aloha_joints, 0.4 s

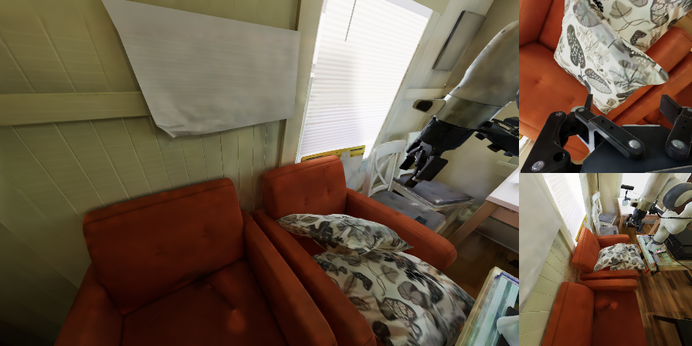R joints -5 -38 17 -149 8 122 -26, 385 84 304, 17 -2 -99, -53 84 -11, 87. Camera 256 663 548, 73 -45 -52, -50 -86 3
[-0.079, -0.668, 0.290, -2.601, 0.137, 2.122, -0.460, 0.99]

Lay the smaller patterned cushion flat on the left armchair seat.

[-0.080, -0.713, 0.240, -2.638, 0.140, 2.122, -0.508, 1.00]
